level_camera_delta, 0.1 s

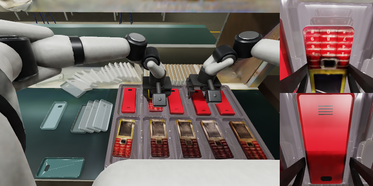R 240 422 390, -1 100 -1, -100 -1 2, 67. L 61 420 377, 0 100 1, -100 0 -1, 55. Base. Camera 500, 0 72 70, 100 0 0

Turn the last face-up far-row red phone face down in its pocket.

R498484501500500502501 L503494491497500498489 B500500500
